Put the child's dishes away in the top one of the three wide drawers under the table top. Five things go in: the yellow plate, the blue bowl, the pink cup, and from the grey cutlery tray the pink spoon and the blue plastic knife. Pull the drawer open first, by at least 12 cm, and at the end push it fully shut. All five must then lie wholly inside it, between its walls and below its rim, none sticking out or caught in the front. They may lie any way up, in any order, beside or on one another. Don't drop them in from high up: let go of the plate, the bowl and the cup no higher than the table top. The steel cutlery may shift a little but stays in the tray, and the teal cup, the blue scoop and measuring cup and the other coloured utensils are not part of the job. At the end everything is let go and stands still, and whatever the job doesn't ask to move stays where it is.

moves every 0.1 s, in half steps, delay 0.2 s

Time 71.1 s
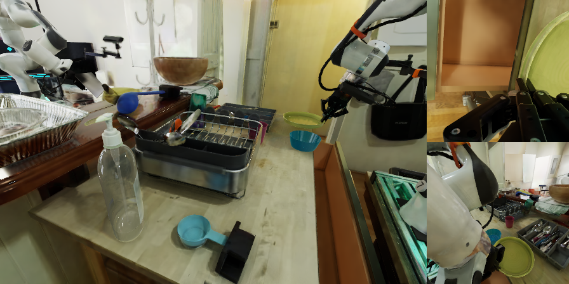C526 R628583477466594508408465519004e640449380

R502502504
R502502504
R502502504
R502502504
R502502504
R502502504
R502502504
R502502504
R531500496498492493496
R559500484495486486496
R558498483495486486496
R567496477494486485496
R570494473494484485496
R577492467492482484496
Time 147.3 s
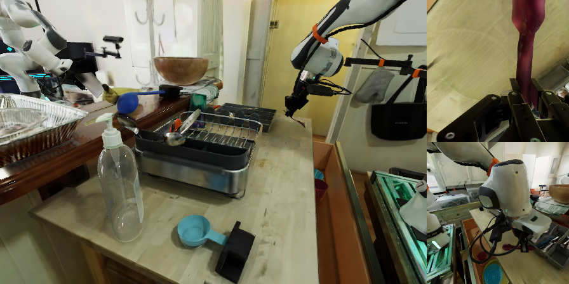C526 R596582491476596517410484460019e629454385

R567490443502520521490
R578492439500524523490
R559490447501518518490
R561494445500518520490
R563498445500520523490
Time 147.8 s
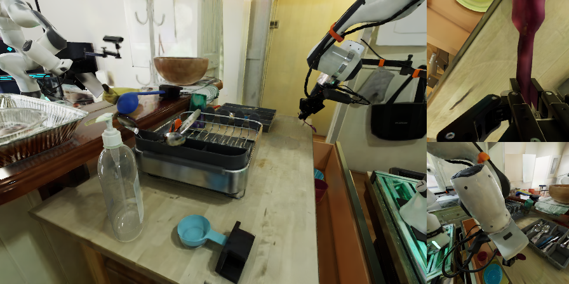C526 R610584485469593520407475473019e636451383

R575502443502522524490
R578518446500522523490
R574530448500522523490
R561536451500520523490
R547550453502520521490
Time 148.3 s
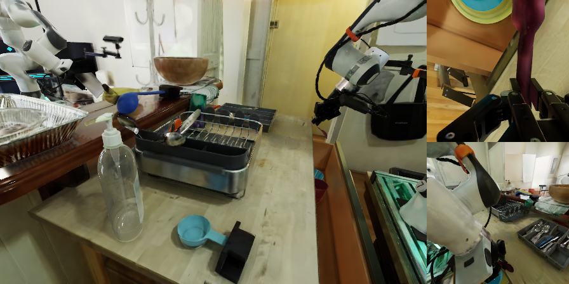C526 R625588479463589526407465487019e641450382

R538564459506520519490
R528564466505518514490
R503572470511512506490
R482574474516510499490
R473560480514506498490
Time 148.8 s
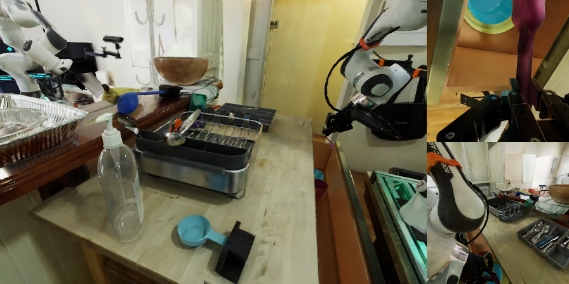C526 R634599473459585534410457499019e639452386

R470556480512496494490
R472548484512490491490
R473540492513490492490
R475532496512490494490
R478526499511492496490
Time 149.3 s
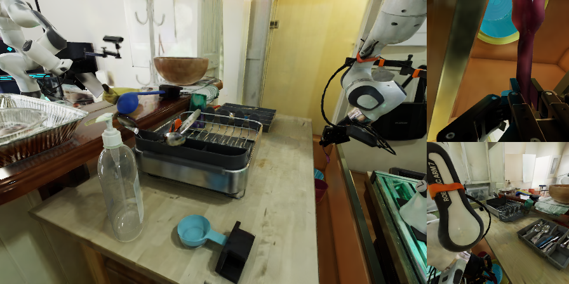C526 R630609469463584540408461496019e633456392

R482522501510492497490
R483518502510494497490
R483516502507494498490
R483514502507494498490
R483512502507494498490
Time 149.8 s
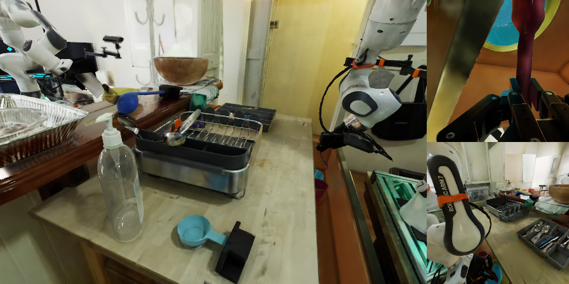C526 R628615467465584541407466490019e629459395

R483510502508494499490
R488506503507496500514
R489500504506498502511
R492496507505500504511
R492494507
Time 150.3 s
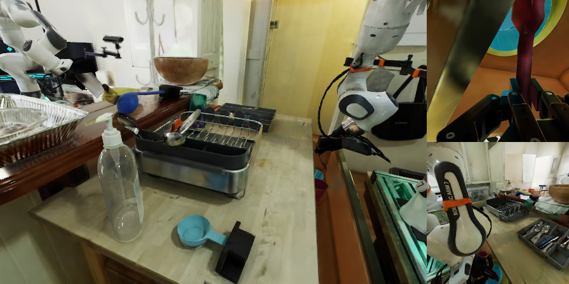C526 R626618466466584542406468487026e626461396

R492494507
R492494507
R495494504
R498496503
R499496502
